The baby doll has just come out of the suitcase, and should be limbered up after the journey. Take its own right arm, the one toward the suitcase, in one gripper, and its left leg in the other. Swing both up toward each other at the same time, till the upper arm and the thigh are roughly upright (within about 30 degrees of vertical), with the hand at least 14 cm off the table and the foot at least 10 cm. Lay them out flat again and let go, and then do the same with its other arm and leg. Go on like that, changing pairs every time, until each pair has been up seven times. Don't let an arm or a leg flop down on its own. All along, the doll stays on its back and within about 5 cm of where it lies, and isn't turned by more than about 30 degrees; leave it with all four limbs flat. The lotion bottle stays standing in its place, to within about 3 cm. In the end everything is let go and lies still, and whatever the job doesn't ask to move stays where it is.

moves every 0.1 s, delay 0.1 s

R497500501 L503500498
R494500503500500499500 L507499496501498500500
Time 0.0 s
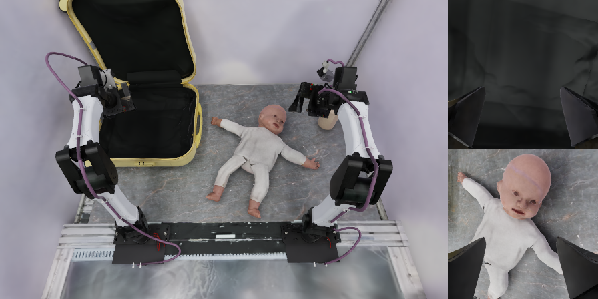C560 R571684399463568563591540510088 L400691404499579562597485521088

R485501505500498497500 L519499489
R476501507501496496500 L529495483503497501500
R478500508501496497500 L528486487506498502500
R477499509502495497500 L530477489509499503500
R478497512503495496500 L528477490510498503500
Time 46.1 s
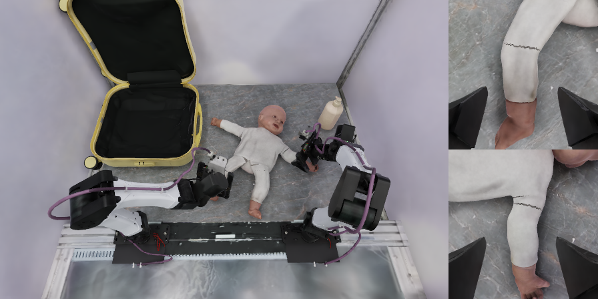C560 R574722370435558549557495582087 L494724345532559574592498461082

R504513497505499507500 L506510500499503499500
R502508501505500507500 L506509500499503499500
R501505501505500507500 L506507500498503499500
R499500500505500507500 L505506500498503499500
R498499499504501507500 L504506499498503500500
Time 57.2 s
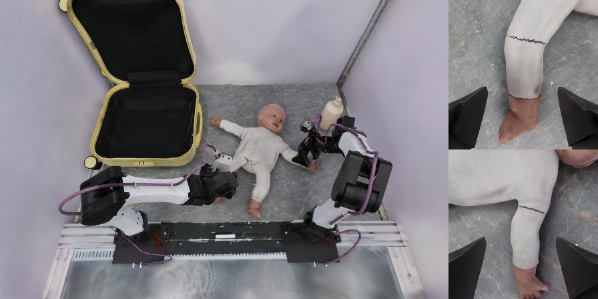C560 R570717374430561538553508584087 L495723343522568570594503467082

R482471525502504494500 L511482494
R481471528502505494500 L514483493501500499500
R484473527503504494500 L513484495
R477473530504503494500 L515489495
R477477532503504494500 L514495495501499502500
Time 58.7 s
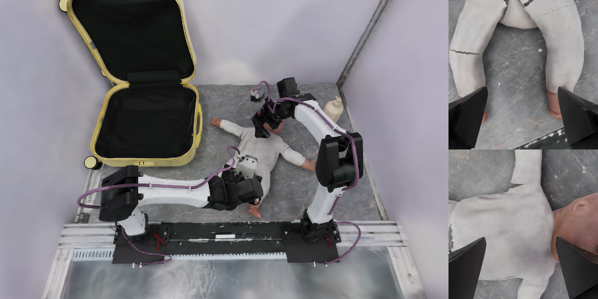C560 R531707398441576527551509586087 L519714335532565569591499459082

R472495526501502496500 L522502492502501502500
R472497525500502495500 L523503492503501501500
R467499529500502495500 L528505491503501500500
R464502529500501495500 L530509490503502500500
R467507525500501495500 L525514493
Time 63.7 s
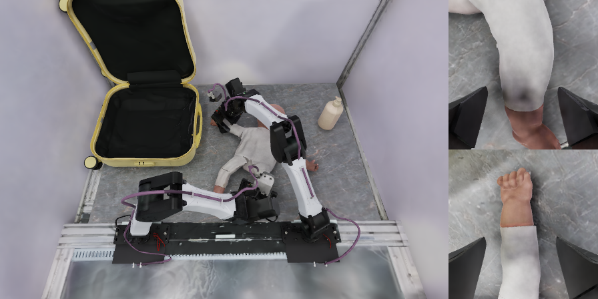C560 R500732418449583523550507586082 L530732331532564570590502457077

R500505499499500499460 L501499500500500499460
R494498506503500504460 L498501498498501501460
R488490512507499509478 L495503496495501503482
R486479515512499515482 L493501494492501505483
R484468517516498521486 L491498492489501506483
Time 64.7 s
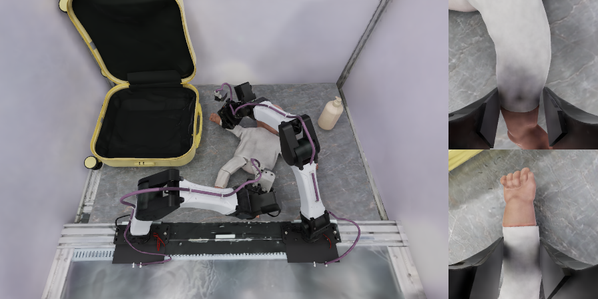C560 R500723416430562535548505588042 L530729330529574561590500457048

R499452507517498525490 L491483492486502506490
R501455506517498524490 L491480494487502505490
R503456504517498523490 L491478495487502505490
R505457503516498523490 L492474497489502505490
R507459501515498522490 L493471499490502504490
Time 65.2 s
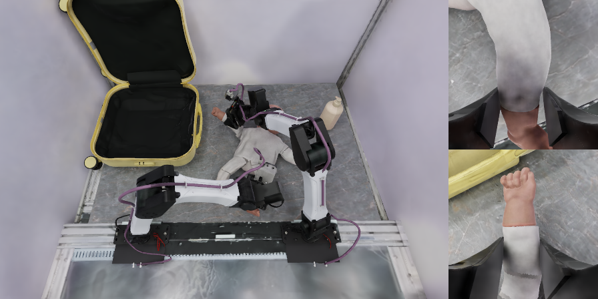C560 R502716414420543542547503588042 L530725330526581552590498457047

R508461500515498521490 L494469502491502503490
R509462499515498520490 L496469506492502503490
R510464498514498520490 L498469509494502502490
R511465497514498519490 L501469514496502501490
R512467496513498518490 L503473517497502501490
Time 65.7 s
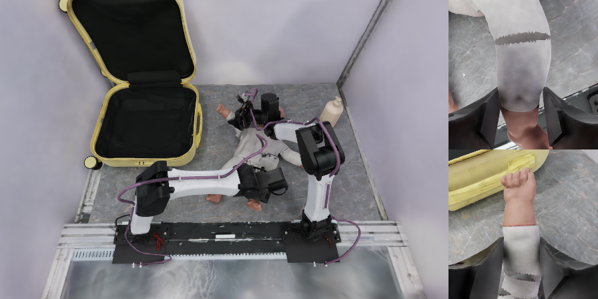C560 R507710411414523546547501588042 L530715332525585546590497457047

R512468495513498518490 L506476520497503500490
R512471494512498517490 L509481523498503500490
R512473494512498516490 L511484526498503499490
R512477494510499514490 L512487528
R511481495509499513490 L514489531500502497490
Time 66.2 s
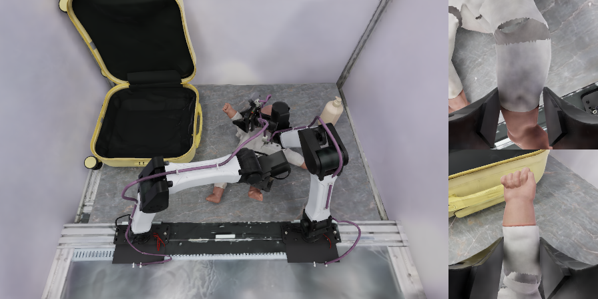C560 R513707408412505548548501588042 L531707340524587544590496457047

R509486497508499511490 L514493529501501497490
R507491498506499509490 L514495527501500496490
R505495500505498507490 L514498523501500496490
R504500501503499505490 L513499520501500496490
R502506502500499502490 L512500514501498495490
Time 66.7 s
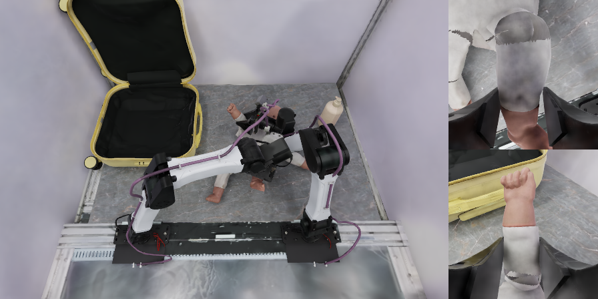C560 R515706407412499548548502588041 L533705345525586545590496457047

R501513503496500499490 L511500509500497495490
R499519504493500495490 L510500501501496494490
R497525505490500491490 L509501495501495494490
R494528507487500487490 L508504487501494493490
R494531508485500485490 L506507481501493493490
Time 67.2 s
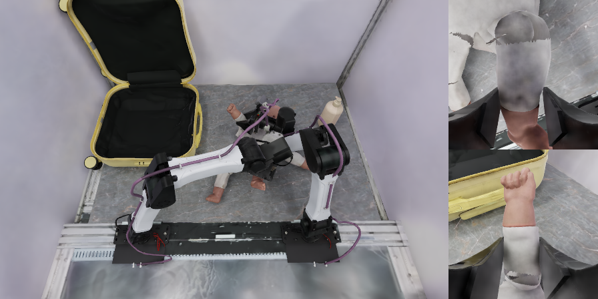C560 R514706407412505547547503588041 L533706344524585547591496460047

R493533508484501483490 L505511475500494493490
R493534507484501482490 L506514474500495493490
R494536506484502481490 L508517479501495492490
R494538505484501480490 L510518484502495492490
R495539504484501479490 L512518491505496491490
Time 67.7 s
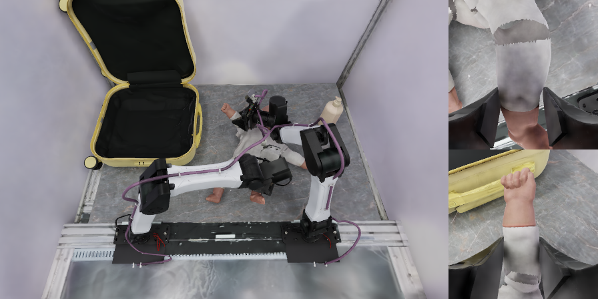C560 R510708410413522545547505588041 L531713333523585547593496462047

R496541503484501479490 L514517497508496490490
R496544502484500478490 L514514501511497490490
R494547502484499477490 L514510505513498490490
R494550502483499476490 L513506508514499490490
R496553500483499475490 L513505508514499490490
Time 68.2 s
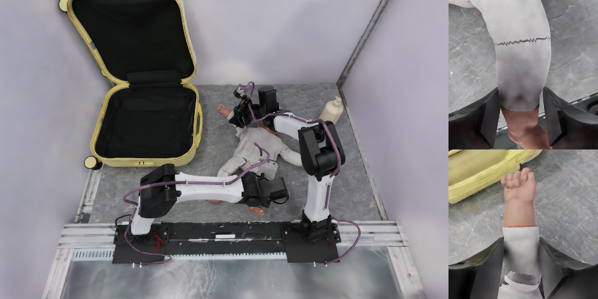C560 R506712413420544541548506587041 L531724329523582553593497463047

R499555497482499474490 L513503509514499490490
R502557495482499473490 L513502509514499491490
R504559494481499472490 L513502509514499491490
R505561492481499471490 L512504509513499491490
R506560492482499472490 L511506509512499492490
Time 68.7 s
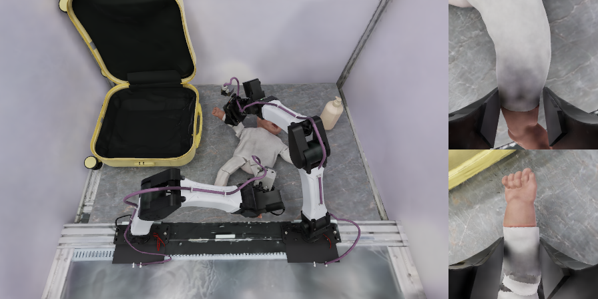C560 R501719416431564532548508587041 L531730329526573563593500462047

R507557492484499474490 L510507508511499493490
R510550491487499479490 L511504507508499494490
R511545492489499482490 L510504507507499495490
R510540493491500485490 L509505506506499495490
R509538496492500486490 L507506507505499496490
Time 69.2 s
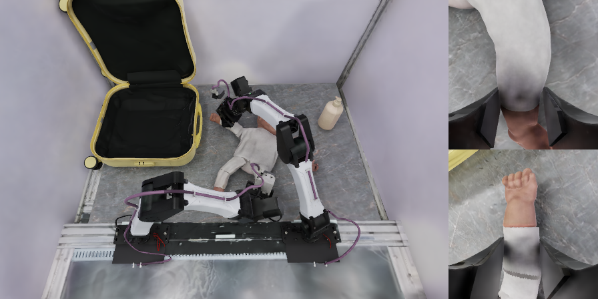C560 R499726417440576525547509588041 L531732329528569567592501461047

R509536497493500488490 L507505507505499496490
R507533498495500490490 L506506506503499497490
R505529500497500492490 L505508505503499498490
R503526503498500493490 L504509505502499498490
R503524503498501493490 L504509505502499498490
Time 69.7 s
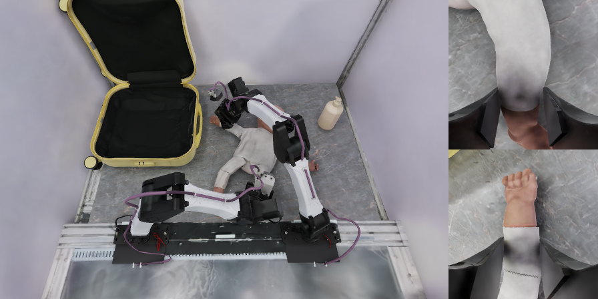C560 R499730416443579522547509588041 L531732329528567569592501461047

R503524503498501493490 L504509505502499498490
R504521503498501494490 L504509505
R503520503499500495490 L504509505
R503519503499500495490 L504508504
R503519503499500495490 L504508503
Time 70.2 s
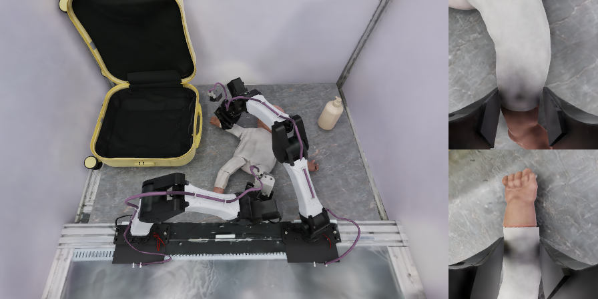C560 R499731416444580522548509587041 L531733329528566569592501461047

R503517503499500496490 L504508503
R503513502500500497490 L504508503
R503513502 L504508503
R502512502 L504509503
R502512502 L503508503
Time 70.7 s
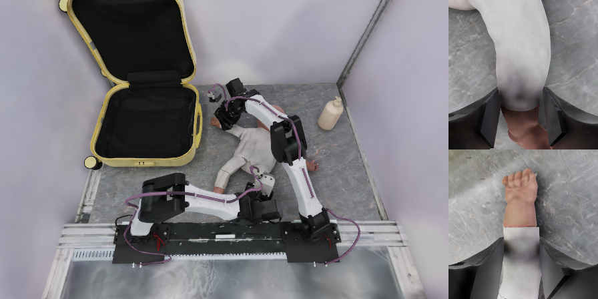C560 R499732417446581521548509587041 L531732329529566570592501461047

R502511502 L503508501
R503511502 L503508501
R503511502 L503508501
R503497502500500498540 L503496501500500500537
R502483502500500498540 L503483501500500500537
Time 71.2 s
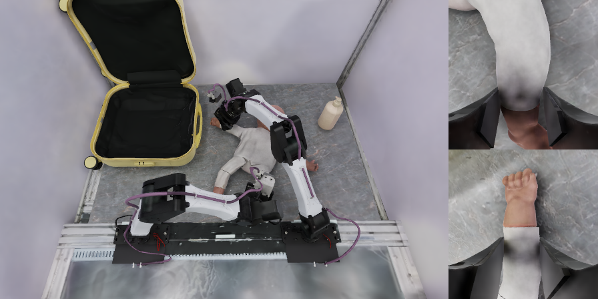C560 R500734417448583522548507588063 L531733329529565570592501461066

R504471499500500500540 L500479501499500501531
R504454493500500504510 L497475501499500503500
R511442487502501507506 L495466502
R518429484504501510500 L493458503500500501500
R514430486505501510500 L494460503
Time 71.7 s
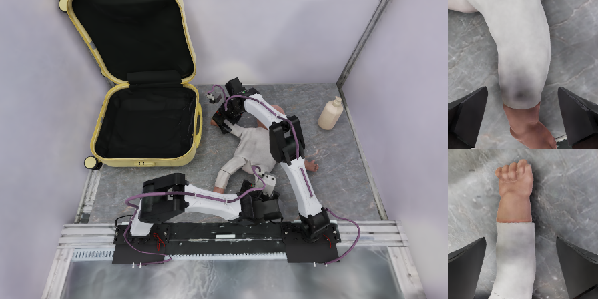C560 R503732415452585520547506588087 L530730329526566570592504461083

R518428489507502512500 L491458506500500497500
R520438488506502513500 L487460509501500496500
R526452478504501512500 L480464511501500496500
R528453477504501513500 L473470512
R527452477506500514500 L469478511
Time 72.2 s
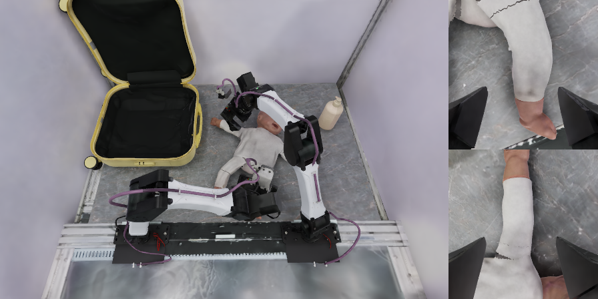C560 R515718410450582527550502587087 L525719332529564571593500463083

R525451477507500515500 L471483511501501499500
R525454474508499516500 L472486510
R525458472508499516500 L474487510500502498500
R527463470507498515500 L476486510500502497500
R527466470508498515500 L477487509500502496500
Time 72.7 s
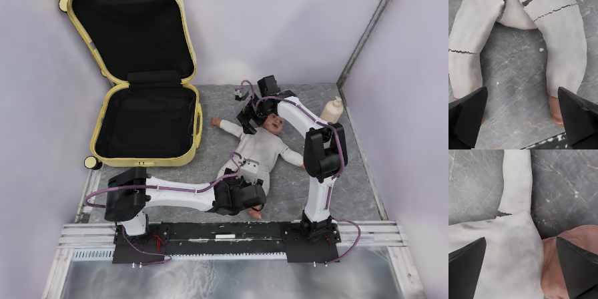C560 R528711402446578532552500586087 L514717337527563573593502464083

R516470477507498514500 L485489505499503497500
R516474475506497514500 L486491504499503497500
R516475474507497514500 L486492505499503497500
R515479474505497514500 L486494504499503497500
R519479471506497514500 L485493504499503497500
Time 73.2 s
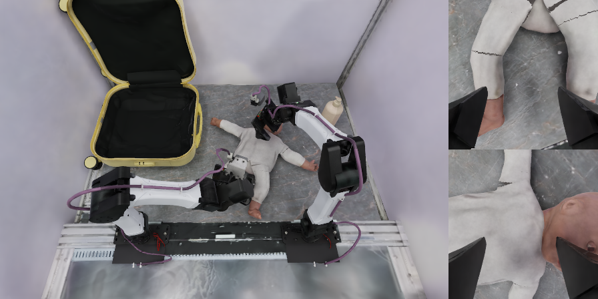C560 R540709393443573536553499585087 L506716340527562574594501465083

R519479471508496514500 L487492504499503496500
R517483470507496514500 L488494504499503497500
R519486468507496514500 L487496504499503496500
R519487469508496514500 L489497504499503496500
R519490467508496514500 L490498503499503496500
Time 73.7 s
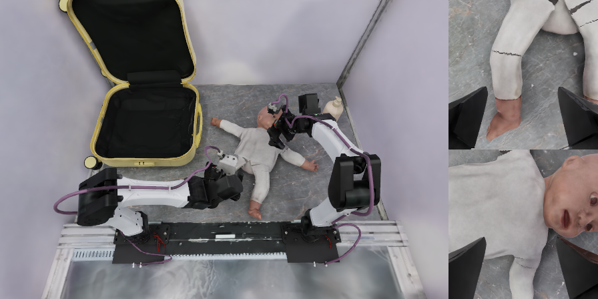C560 R552709385439568541554497584087 L500716342528560575594500465083

R521494468508496513500 L494501503499503496500
R520497470509496513500 L498505502499503495500
R516498472509495513500 L500507501499503496500
R515504474509496512500 L502509500499503496500
R514506476509496512500 L505509500499503496500
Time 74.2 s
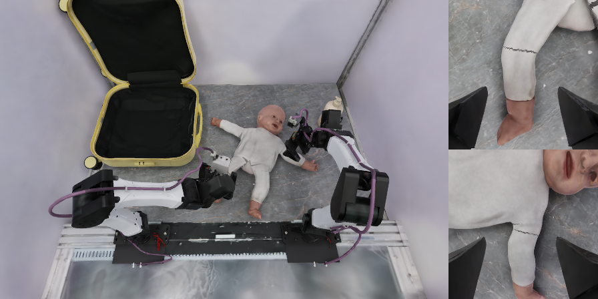C560 R566714377437562546556494583087 L496720343529560575594498466083

R509504480508496511500 L505509500499502497500
R509509483507497510500 L504512499499502498500
R506512485507497510500 L504514499498502499500
R504517485504498510500 L502514499498502499500
R502518488502499511500 L502513499498502499500
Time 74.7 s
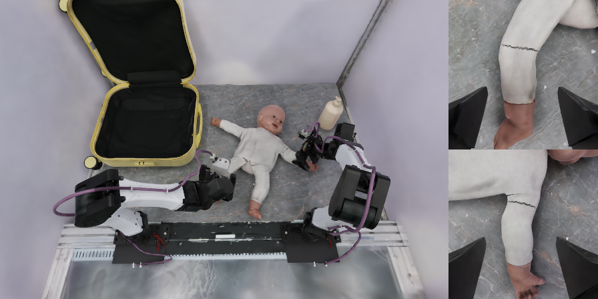C560 R576724371437560549557492582087 L496725343529559575594497466083

R498513494503499510500 L503511499498502499500
R496508497503499511500 L503510499498502499500
R495505498503500511500 L503508499498503499500
R493499497503500511500 L502506499498503499500
R491498497502500511500 L502505499498502500500
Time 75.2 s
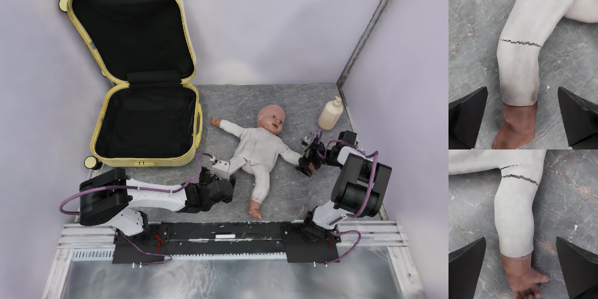C560 R579731371438560550557491582087 L496728343530559575594497466083

R490497496501500512500 L502506498498502500500
R489499495500500512500 L502507498498503501500
R490499496500501512500 L501507497498503501500
R490495496501501512500 L501506498498503501500
R489494496500501512500 L500506497497502501500
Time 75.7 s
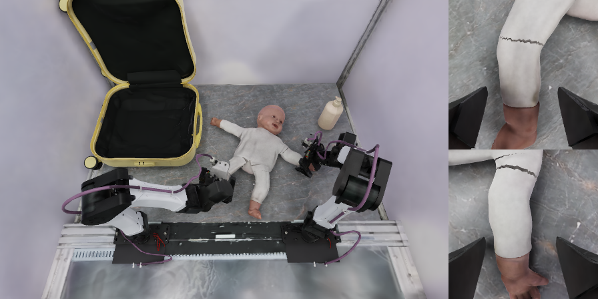C560 R580734372437561549557493582087 L496729343529559575594498466083

R489494494499501513500 L500507497497502501500
R488493494500501512500 L500506497497502501500
R489492494500501511500 L500505497497502501500
R490492494500501510500 L501504497498502501500
R490492494500501510500 L501503497498502500500
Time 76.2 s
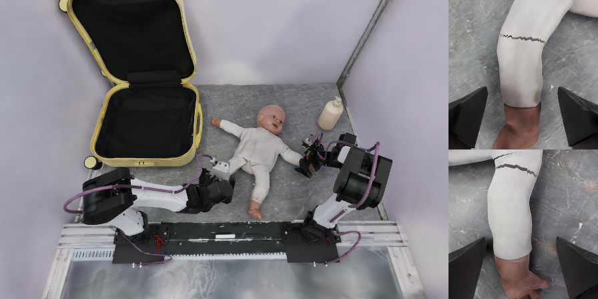C560 R579734372436559549557494582087 L495730343529560575594498466083

R490492494500501510500 L501503497498502500500
R490492494500501510500 L501503498498502500500
R489492494500501510500 L501502498498502500500
R489492495500500509500 L501502498
R491493497500500507500
R494493499501500505500
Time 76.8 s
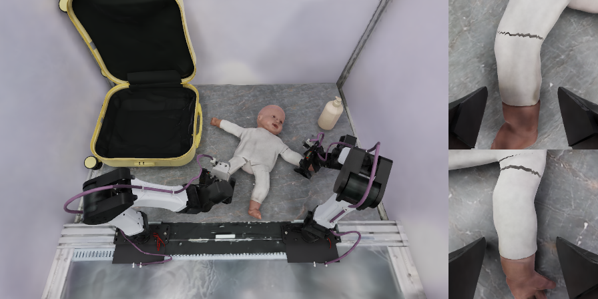C560 R578734370433555549558498582087 L496731342530561574593498464083

R496494499
R498496499
R500497500
hold
hold
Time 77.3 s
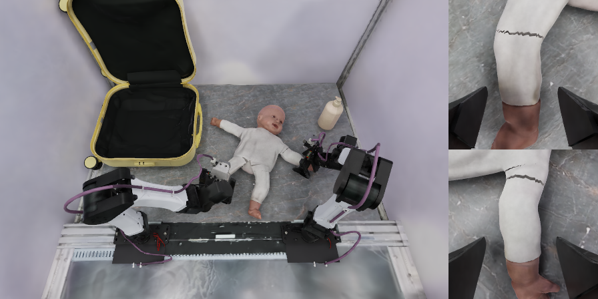C560 R577732370431553549558500582087 L496731342530561573593498464083

hold
hold
R501501501500500499460 L500499501500500500460
R501501501500500499460 L500499501500500500460
R503503495494501496460 L496502498498500503460
R504505489488503493478 L492505494495501506484
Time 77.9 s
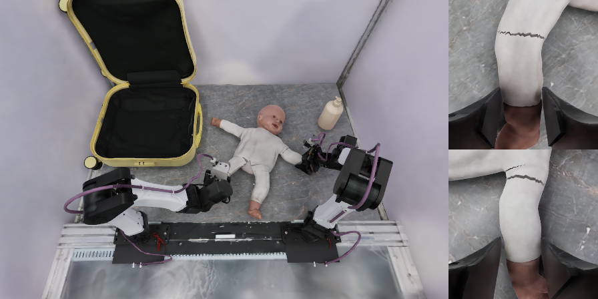C560 R576732370431553549558500582045 L495731343530561573593498464045

R506501487482504487482 L489503492492501509486
R511496488479504481486 L486501490489501512486
R514490494480503476487 L486496490487501513486
R515487497481503475488 L486492490487501513490
R513486498482503474490 L486489490488501513490
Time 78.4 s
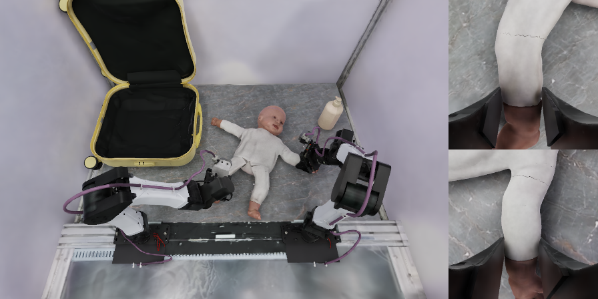C560 R576729367439569539559506581040 L495730342526569568593501463044

R512485499483504474490 L486486490488500513490
R511483500484503473490 L486484491488500513490
R511482502485503473490 L486482492488500513490
R510481504486502473490 L488480493488500513490
R509482507487502473490 L490479495489500512490
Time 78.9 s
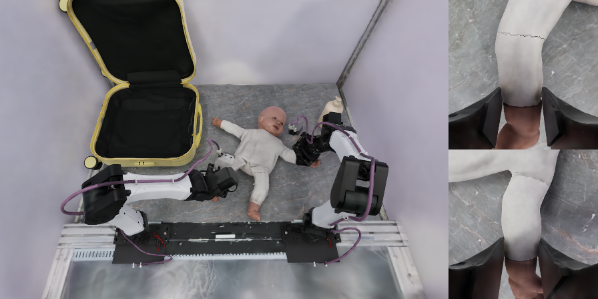C560 R573721367459588522560508580040 L494723341519579558592506462044

R509484510488501473490 L494476499490500511490
R508485512488501473490 L496473502491500510490
R506484513489500473490 L501470506493500508490
R504484514489499472490 L505468511495500506490
R502484514490499473490 L510468516498500504490
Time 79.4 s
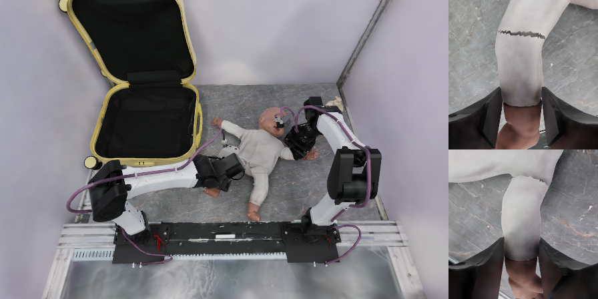C560 R570716369477597507561509579040 L495716342512586550592509462044

R500485514490498473490 L514468521
R498486516490497474490 L519470526
R496487517491497474490 L524472530502500499490
R494490519492497477490 L527477532503500497490
R493493519494497479490 L529481532503499496490
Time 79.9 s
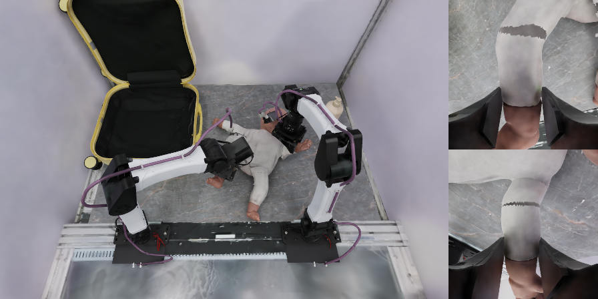C560 R565711374499600491559508580040 L499707349508588547591512461044

R494496519497497482490 L528487529503499495490
R495498520499497485490 L525493525502499496490
R497500519502497489490 L520497518501499497490
R498501520504497491490 L516499513501499497490
R499503522508496496490 L510500506500498496490
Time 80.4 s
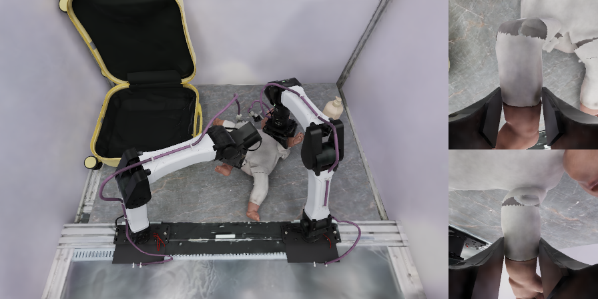C560 R561711378508598485558508581040 L506703358510586550592511462044

R498504525511496499490 L506500500500497496490
R499505527515494505490 L501501492501496495490
R500505528519492510490 L497502486501495495490
R506504524523491515490 L491507478501495494490
R514502519524492516490 L486509473501494495490
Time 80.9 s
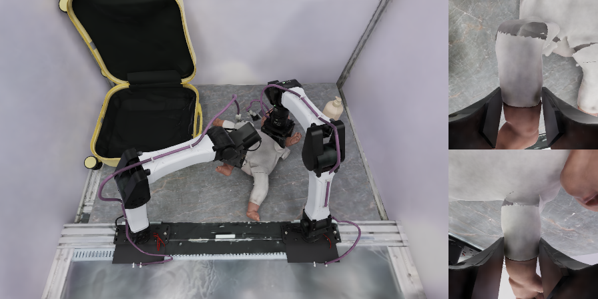C560 R560713378495600494554508584040 L504705355513585552593508464044

R517502517524492517490 L486515472501495495490
R518503517524491516490 L489518474501495495490
R520506516524490515490 L495523480503496494490
R523509515524489515490 L501524486505496492490
R525514514525489514490 L506524493508496490490
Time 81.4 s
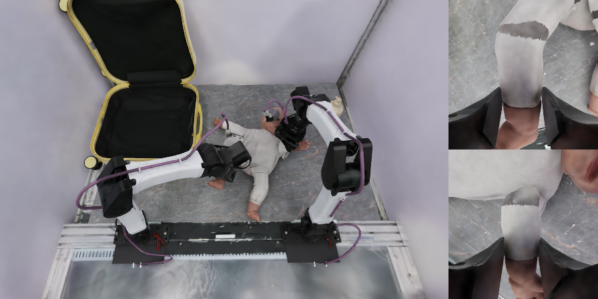C560 R566714375466593513551507586040 L496715344511586551593509465044

R527517514524489513490 L511519499511497487490
R525522515524491512490 L516511506515497485490
R523526517523492512490 L517503509517497484490
R520528519523493511490 L518498510517497483490
R517527520523494511490 L518496510517497484490
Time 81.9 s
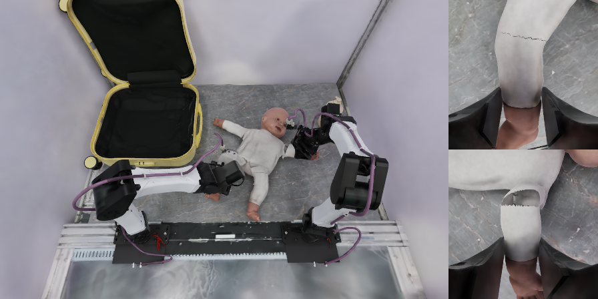C560 R573719370446580525550506587040 L495727342515581557594506466044

R513524524525495512490 L517496510516498484490
R510520526526495513490 L516496509515498485490
R508520525524496512490 L514496508514498487490
R507517524522496511490 L512495507512498489490
R505511523519496507490 L511492505510498490490
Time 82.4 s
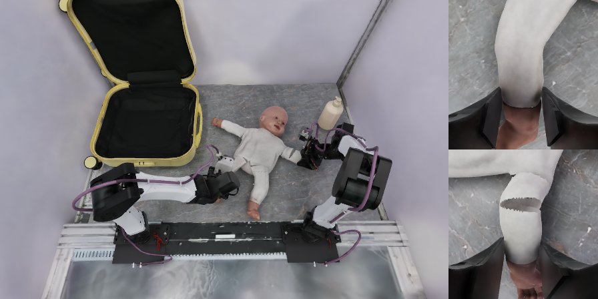C560 R577729369433565536551505586040 L496732343521572566594502467044

R504508521517496505490 L509494504507499492490
R503507518514497503490 L507496503506499494490
R504509515512497502490 L506497502504499495490
R504511513511497501490 L504499501504499496490
R505513510508497499490 L502500499502499497490
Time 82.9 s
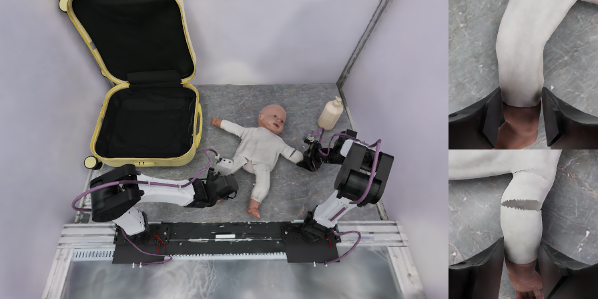C560 R577731370428556541552504585040 L496732344524568569594501467044

R505514508506498498490 L500502498
R505516505504498497490 L498504497500499500490
R505516505503498496490 L498504497
R506515505503498496490 L498504497
R506515505503498496490 L498504497
